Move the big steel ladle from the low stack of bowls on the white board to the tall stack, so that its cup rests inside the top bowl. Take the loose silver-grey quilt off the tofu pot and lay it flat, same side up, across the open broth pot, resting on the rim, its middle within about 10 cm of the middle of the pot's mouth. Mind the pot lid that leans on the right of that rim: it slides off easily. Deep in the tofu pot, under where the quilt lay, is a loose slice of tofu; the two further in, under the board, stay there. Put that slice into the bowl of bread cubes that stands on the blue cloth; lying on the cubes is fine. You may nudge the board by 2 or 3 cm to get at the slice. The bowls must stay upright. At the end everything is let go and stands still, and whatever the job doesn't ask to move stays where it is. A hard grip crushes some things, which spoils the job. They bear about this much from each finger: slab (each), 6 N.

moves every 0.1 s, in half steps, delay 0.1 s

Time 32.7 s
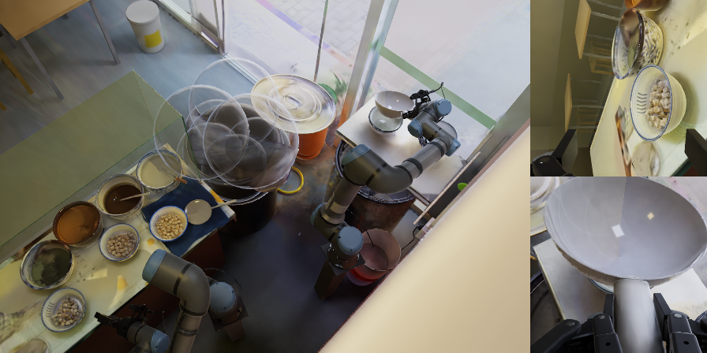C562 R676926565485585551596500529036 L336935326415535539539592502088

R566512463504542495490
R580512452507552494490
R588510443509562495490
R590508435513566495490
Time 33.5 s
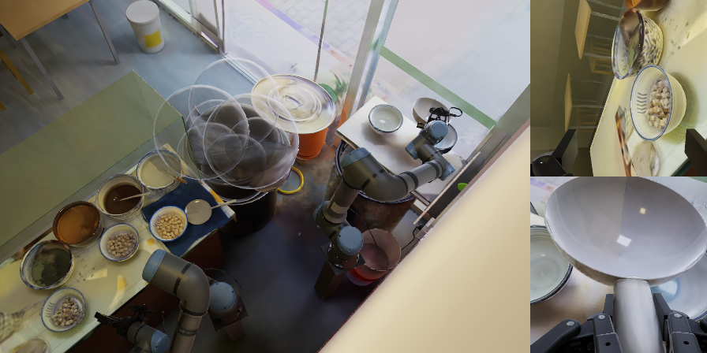C562 R703928545527577558592496462036 L336935326415535539539592502088

R538492447518540499490
R524496465512524499490
R512498483505510498490
R502500495
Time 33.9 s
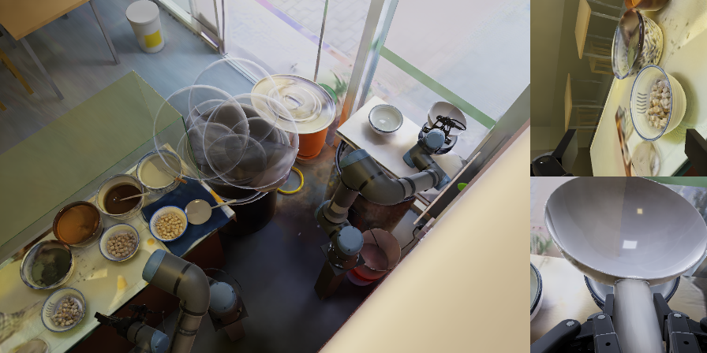C562 R709927537541571557581500442036 L336935326415535539539592502088

hold
hold
hold
R504530502
R505594502
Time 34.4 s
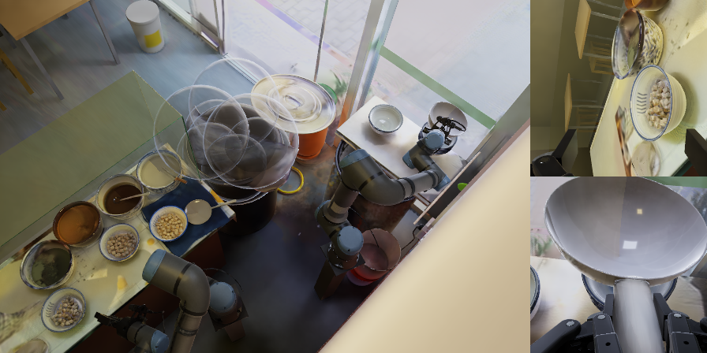C562 R710927536542570557581500441036 L336935326415535539539592502088

R502652501
R496644498
R496578498
R498524499
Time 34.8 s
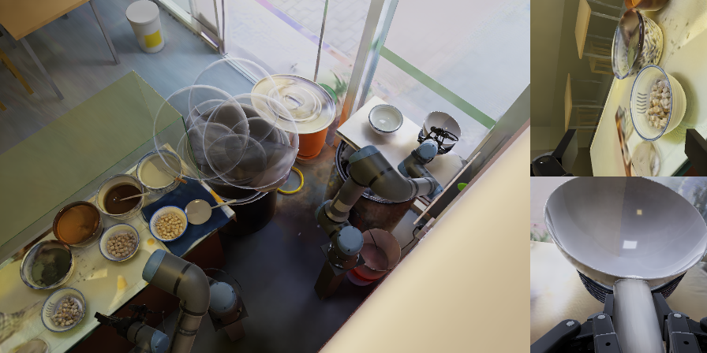C562 R710948536542570557581500441036 L336935326415535539539592502088

hold
hold
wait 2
R500504500500500500540
R500504500500500500540
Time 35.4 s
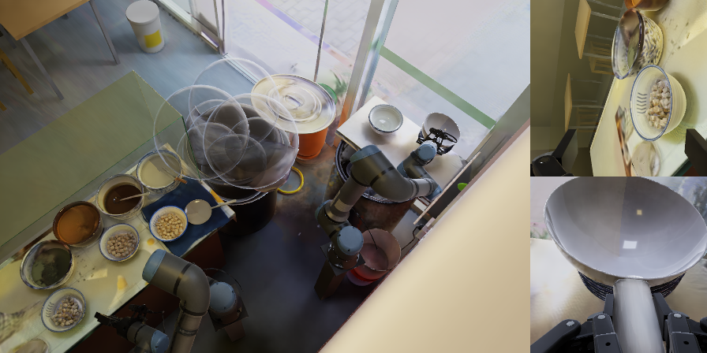C562 R710950536542570557581500441036 L336935326415535539539592502088

R500504500499500502540
R500504500499500502540
R500502500499500502530
R502500501500500500518
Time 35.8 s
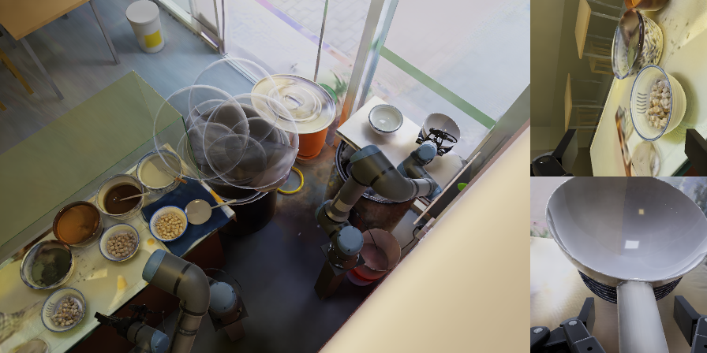C562 R710951536541571557581500441075 L336935326415535539539592502088

R500500500500500500505
hold
hold
R485478500
R446426498
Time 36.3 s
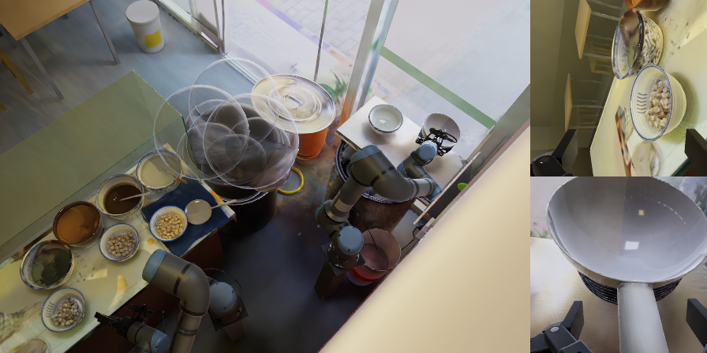C562 R710950536541571557581500441087 L336935326415535539539592502088

R397364492
R360330480
R356342470
R393392471
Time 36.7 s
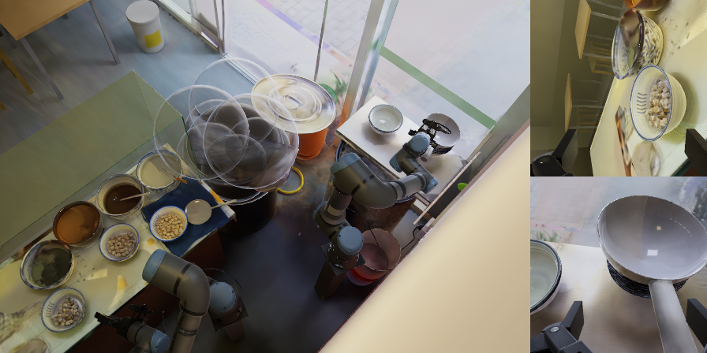C562 R691927535541571557581500441087 L336935326415535539539592502088

R446450483
R487490494
R498502499
hold
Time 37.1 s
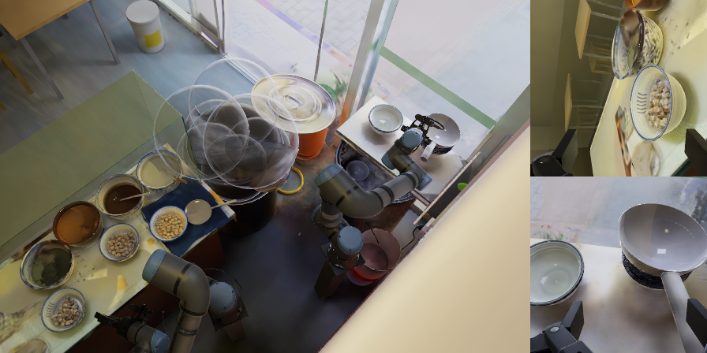C562 R681917532541571557581500441087 L336935326415535539539592502088

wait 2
R485546500494502508500
R438660492476510531500
R372792468452518555500
R394730469459514543500
R368734438451514542500
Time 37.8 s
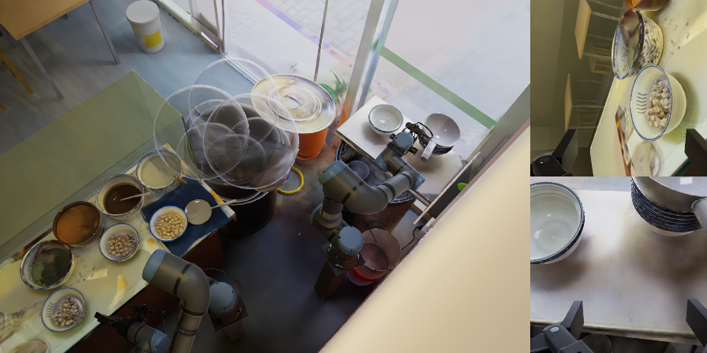C562 R668949529528587541576506435087 L336935326415535539539592502088

R359712414447514536500
R374684423454512530500
R428598445472508514500
R477532479489502504500
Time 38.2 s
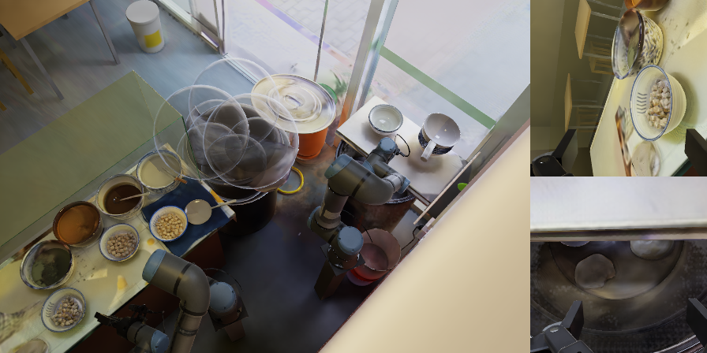C562 R647982517512598514570501429087 L336935326415535539539592502088

R481526483491502505500
hold
hold
hold
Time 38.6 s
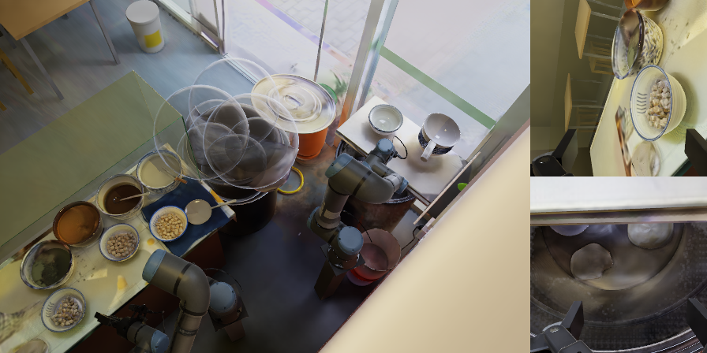C562 R644986514510599509569500428087 L336935326415535539539592502088

hold
R508510508
R524536526495500507500
R544570545491500511500
R557598555485500515500
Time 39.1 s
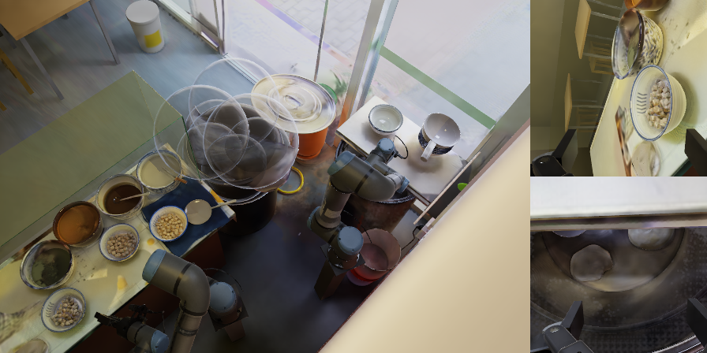C562 R646990517508599508569500428087 L336935326415535539539592502088

R551606548485500513500
R536580533489500510500
R516540514496500505500
R505510504
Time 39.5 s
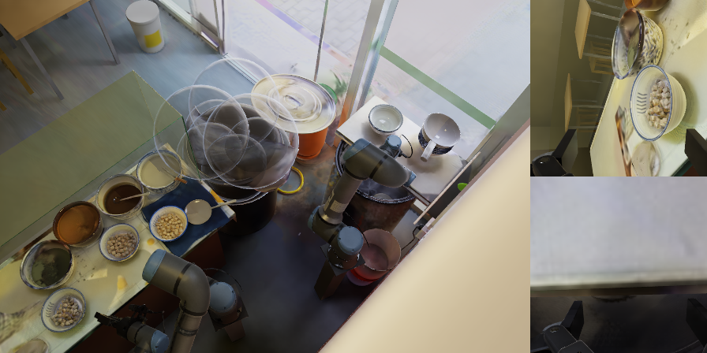C562 R655999525500600500569500428087 L336935326415535539539592502088

hold
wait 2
R505500504
R511500509
R516500514
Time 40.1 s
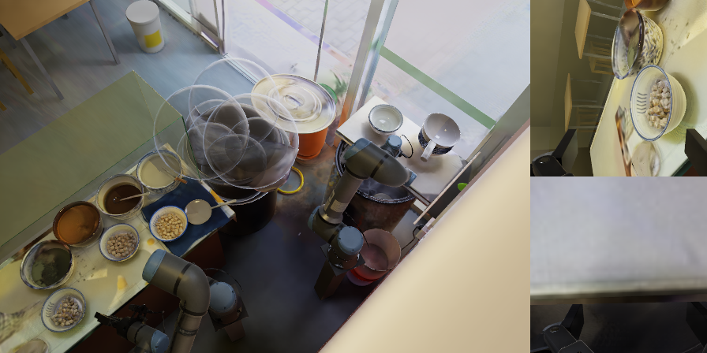C562 R655999525500600500569500428087 L336935326415535539539592502088

R516500514
R517500516
R519498517
R519498517
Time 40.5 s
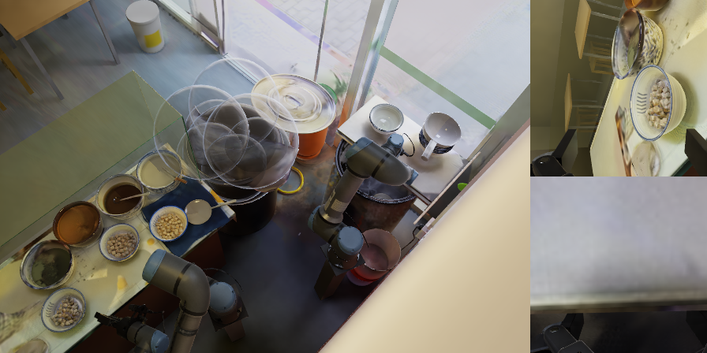C562 R658999527500600500569500428087 L336935326415535539539592502088

R519498517
R519498517
R517498516
R513498510
